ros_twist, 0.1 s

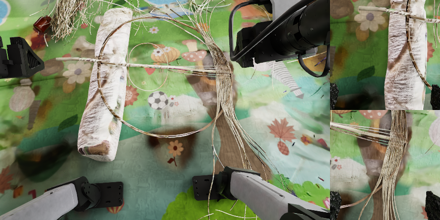R 285 -250 287, 44 3 -90, 10 -99 1, 85. L 278 259 311, 47 0 -89, 0 -100 0, 94. Camera 53 -42 579, 36 0 -93, -7 -100 -3

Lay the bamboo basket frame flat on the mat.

right_twist: {linear: {x: 0.079, y: 0.061, z: -0.110}, angular: {x: -0.06, y: 0.06, z: 0.68}}
right_gripper: {position: 0.079}
left_twist: {linear: {x: 0.000, y: 0.000, z: 0.000}, angular: {x: 0.00, y: 0.00, z: 0.00}}
left_gripper: {position: 0.094}
